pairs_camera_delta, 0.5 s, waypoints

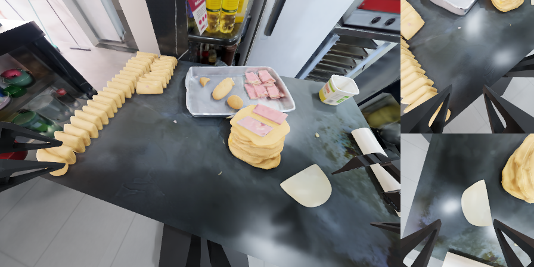R 355 141 254, -23 55 80, -18 -84 52, 99. L -314 45 242, 46 12 88, 58 71 -40, 59. Base. Camera 395, 0 -50 -87

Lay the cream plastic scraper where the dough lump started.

R: position x=+31 y=-25 z=-14 rotation rx=+2.2 ry=+3.2 rz=+6.7 grip=+1 | L: rotation rx=+0.0 ry=-0.1 rz=-0.1 | base forward=+0 left=+0 turn_left=-0.2
